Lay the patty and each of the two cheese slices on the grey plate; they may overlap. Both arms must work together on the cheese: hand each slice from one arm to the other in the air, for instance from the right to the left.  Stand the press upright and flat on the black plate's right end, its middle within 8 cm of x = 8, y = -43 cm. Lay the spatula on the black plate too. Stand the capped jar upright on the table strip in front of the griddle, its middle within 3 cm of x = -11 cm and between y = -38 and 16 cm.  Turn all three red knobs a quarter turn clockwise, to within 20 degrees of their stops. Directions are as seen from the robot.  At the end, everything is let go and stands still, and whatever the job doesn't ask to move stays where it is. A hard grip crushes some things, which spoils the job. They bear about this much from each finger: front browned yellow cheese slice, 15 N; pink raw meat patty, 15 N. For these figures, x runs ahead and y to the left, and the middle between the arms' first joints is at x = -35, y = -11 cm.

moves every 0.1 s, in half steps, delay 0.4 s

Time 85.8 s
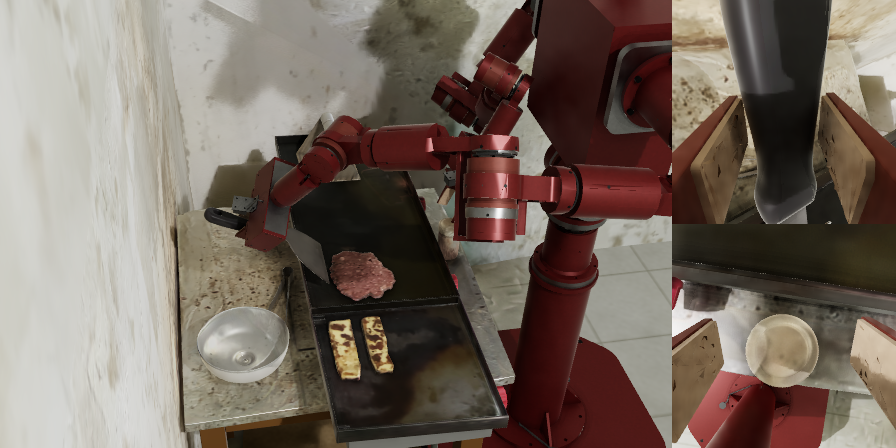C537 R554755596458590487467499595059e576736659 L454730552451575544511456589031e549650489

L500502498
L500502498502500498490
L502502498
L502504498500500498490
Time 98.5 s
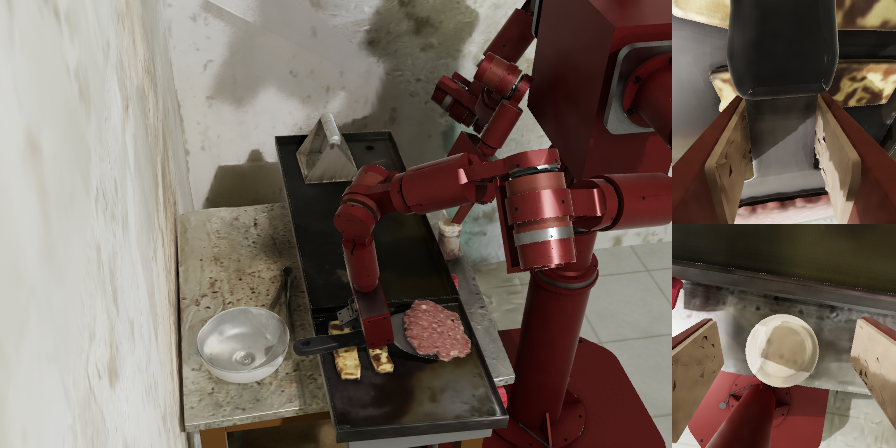C537 R554755596458590487467499595059e576736659 L513751503514598517480486597025e557640464

L492490497494502538490
L480484497494502538490
L474482496496502526490
L472484496498502516490
L472486496498500514490
L474488496498502512490
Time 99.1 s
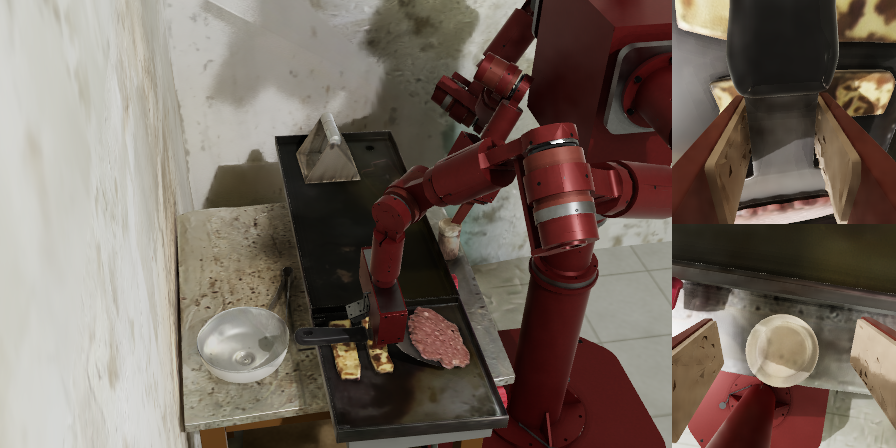C537 R554755596458590487467499595059e576736659 L513750503493599514482485597025e560630463

L472488496498502512490
L482492497499500508490
L482492499499500506490
L476492496499500506490
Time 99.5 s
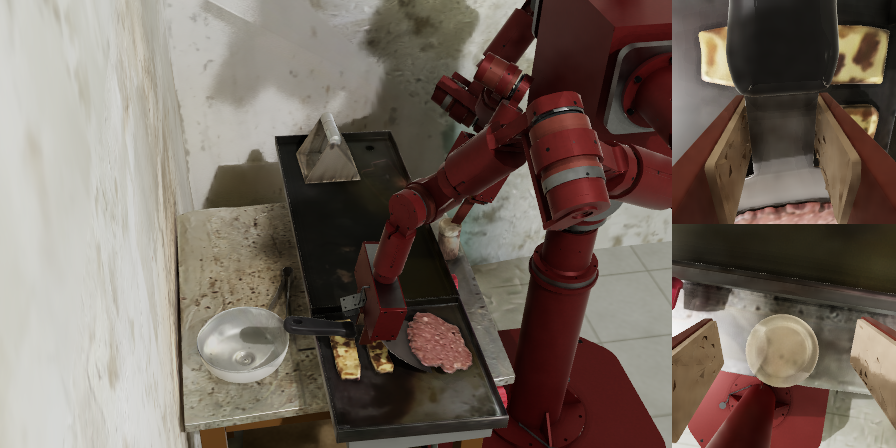C537 R554755596458590487467499595059e576736659 L507747502480597512485485598025e561623466

L472490496499500506490
L472490496499500506490
L477492494
L484496498499500504490
